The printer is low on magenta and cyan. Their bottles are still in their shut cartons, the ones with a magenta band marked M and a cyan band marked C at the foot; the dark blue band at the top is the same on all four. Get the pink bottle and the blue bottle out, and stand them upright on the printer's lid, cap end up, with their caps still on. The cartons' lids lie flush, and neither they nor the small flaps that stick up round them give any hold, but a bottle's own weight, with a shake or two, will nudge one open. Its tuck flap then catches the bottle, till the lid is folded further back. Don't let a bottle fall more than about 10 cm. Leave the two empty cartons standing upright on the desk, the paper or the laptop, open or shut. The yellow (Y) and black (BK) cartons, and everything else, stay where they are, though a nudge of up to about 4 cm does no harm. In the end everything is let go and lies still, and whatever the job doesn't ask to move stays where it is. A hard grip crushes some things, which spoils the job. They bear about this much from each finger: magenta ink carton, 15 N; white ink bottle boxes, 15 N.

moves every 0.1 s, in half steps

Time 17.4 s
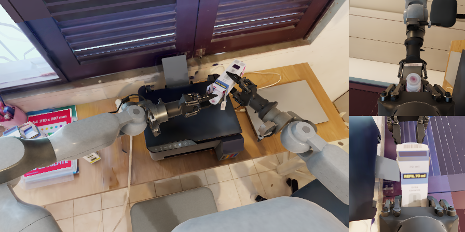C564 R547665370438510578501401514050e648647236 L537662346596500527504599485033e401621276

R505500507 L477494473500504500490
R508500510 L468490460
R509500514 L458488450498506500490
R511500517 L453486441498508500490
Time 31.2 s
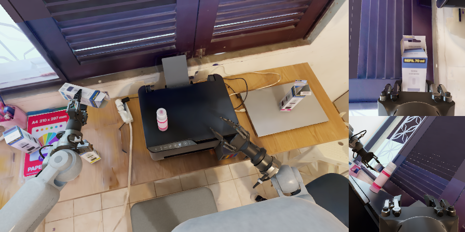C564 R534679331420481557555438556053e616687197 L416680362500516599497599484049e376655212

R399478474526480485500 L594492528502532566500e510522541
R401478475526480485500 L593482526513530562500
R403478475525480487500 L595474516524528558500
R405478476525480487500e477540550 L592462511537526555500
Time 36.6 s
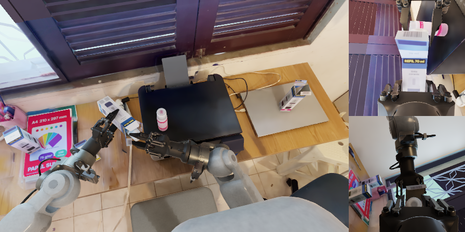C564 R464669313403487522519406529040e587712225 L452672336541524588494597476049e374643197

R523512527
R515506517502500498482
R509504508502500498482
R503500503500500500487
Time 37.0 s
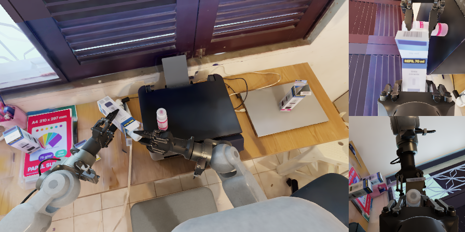C564 R466670315403488522518406528033e589711227 L452672336541524588494597476049e373643197

R502500502500500500490
R502500502500500500490
R502500500500500500490
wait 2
R508498493 L498500500
R515496489 L498500502
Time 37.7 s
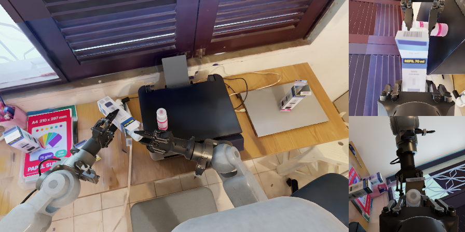C564 R467670315403488522518406529033e590711226 L452672335541524588494597476049e373643197

R530494474498498500490 L495500505
R543492462 L491500506
R556492449499496496490 L490502508
R564490442497496495490 L490502510
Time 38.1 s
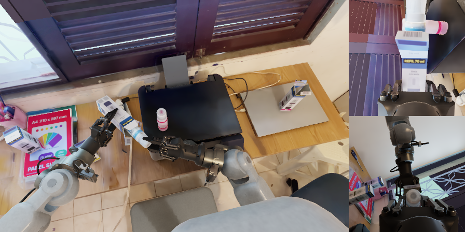C564 R476667307403488520518406530033e599706220 L451672337541524588494597476049e373643197

R567492445495496495490 L483502511500498498500
R567494447493496494490 L479504510499496496500
R569500466484496486490 L453512502496488483500
R570502480476496478490 L429516497492480470500
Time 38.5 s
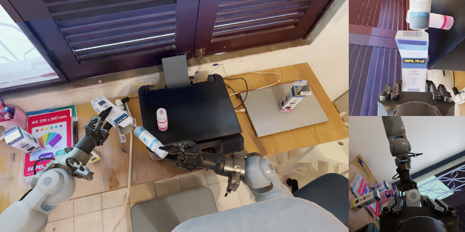C564 R490665299402494518513409540033e615694214 L444673338538522590505597475049e373639195

R573506503467494471490e625398547 L391530491487470456500
R573510520459494465490e621388575 L372534487485464444500
R575514532455494460490 L354542483484458441500
R576510535455494460490 L355544481482458439500
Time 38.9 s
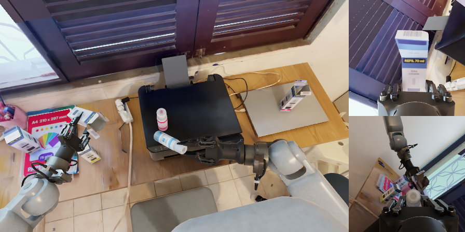C564 R504666303403521512492427568033e636674227 L419678335521519596550582473049e374626190

R574504555456500458490 L359550478485456437500
R567496570458504456490 L361556478489454438500
R559490586459510452490 L372574475491452439500e500484510
R554488602458514448490 L377582474493450439500e497500514
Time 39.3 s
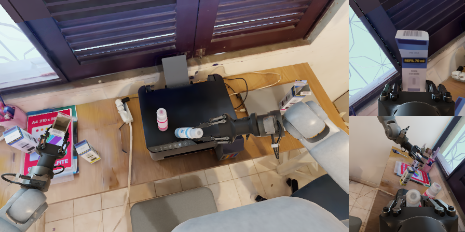C564 R517665317413550503479459589033e645645250 L392690331497521598588547492049e374620189

R552488611461516445490 L387590472492450441500
R556492620460520438490 L389590472494448441500
R548500609463520443490 L407586476496456450500
R538506592469516453490e394344594 L421582479499464459500
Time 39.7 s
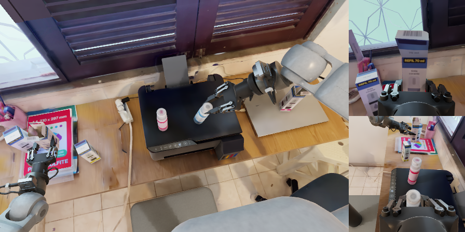C564 R526663337435576495483491598033e636597269 L372707326475530592597509523049e373626191

R521520556482508472490e429426563 L450574487499478475500
R510528531489504485490 L471566492499490487500
R505530507493502492490 L491550496499496494500
R503526503 L493538496
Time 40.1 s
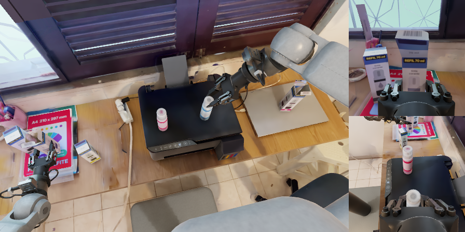C564 R528666343443582492486500599033e627588277 L367718325471533590595500530049e373634191

R502518498 L498524500
R500514498 L498516498
R500508498 L500506498
R500506498 L500504498
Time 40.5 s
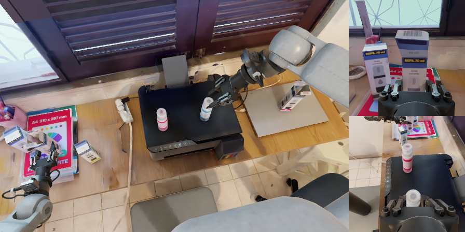C564 R528668343443582492486500599033e627588277 L366721325471533590595500531049e374636192

R500504498
R500504498
R500504498
R500504498
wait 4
R500504500
R500508500
R500510500
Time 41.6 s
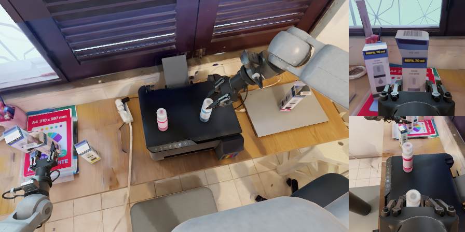C564 R528670343443582492486500599033e627589278 L366721325471533590595500531049e374636192

R500508500
R500508500
R502510500
R502510498
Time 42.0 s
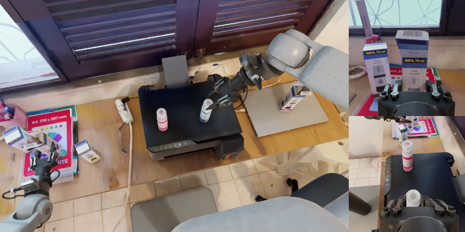C564 R528671343443582492486500599033e627589278 L366721325471533590595501531049e374636192

R500508498
R498508500
R500510500
R500510500
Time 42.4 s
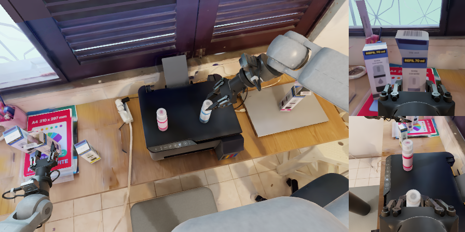C564 R528672343443581492486500599033e627590278 L366721325471533590595500531049e374636192

R500500500
hold
hold
R502498500
R502496500
R500496500
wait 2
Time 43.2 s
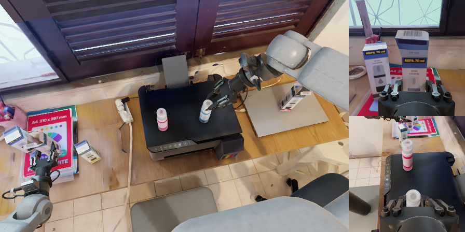C564 R528672343443582492486500599033e627590278 L366721325471533590595500531049e374636192

R500498498502500502529 L500500500500500500521
R500500500502500502529 L500500498500500500521
R500500500500500500522 L500500498500500500516
R500500502500500500507 L500500498500500500505
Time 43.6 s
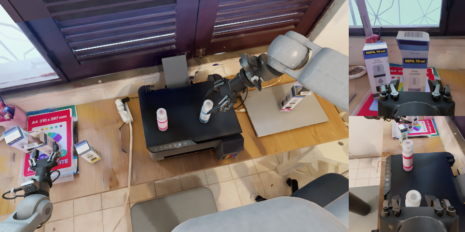C564 R528672343443582492486500599059e627590278 L366721324471533590595500531069e374636191

R504492501 L502494492
R506486499 L505492485
R516466503 L511484468
R523452505 L516478454
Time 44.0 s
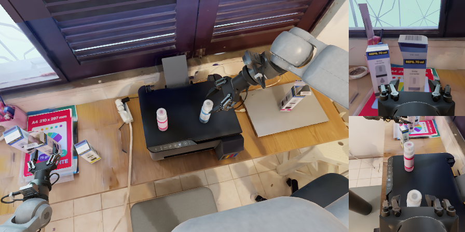C564 R530668342443581491485501599060e628589276 L368718320471533590595500531070e373630191

R531434509 L522472437
R535424509 L526470428
R532428511 L525474432
R527438510 L525478442
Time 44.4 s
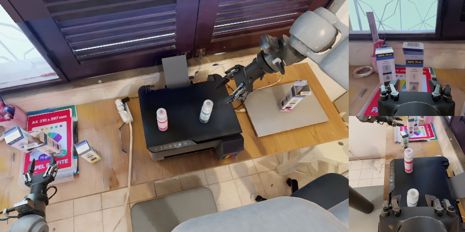C564 R536655343442581491485500599060e629587273 L372712308471532590595501530070e374614191

R519458506 L517484459
R513472505 L510492473
R508488502 L503496486
R503496503 L499500494
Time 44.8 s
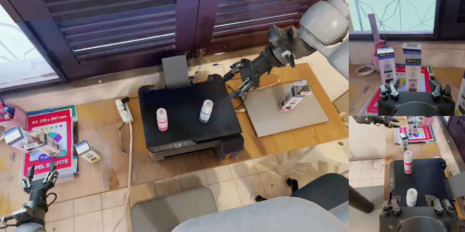C564 R538650344442581492486500599060e630586271 L374710303471533590595500530070e375608192

hold
hold
hold
hold
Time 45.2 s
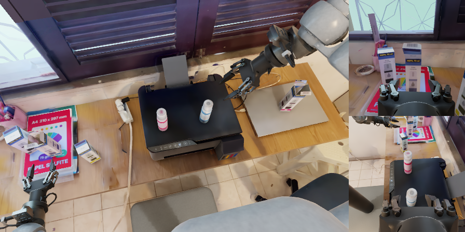C564 R538650344442581492486500599060e629586271 L374710303471533590595500530070e375608192

hold
hold
hold
hold
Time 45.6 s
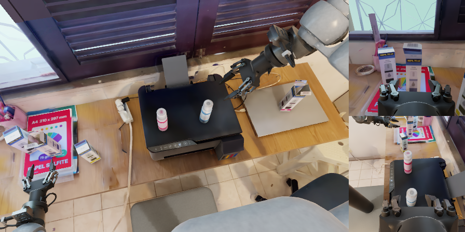C564 R538650344442581492486500599060e629586271 L374710303471533590595500531070e375608192

hold
hold
hold
hold
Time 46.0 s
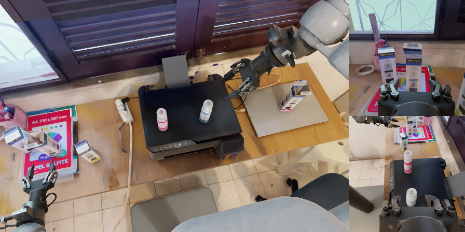C564 R538650344442581492486500599060e629586271 L374710303471533590595500531070e375608192

done
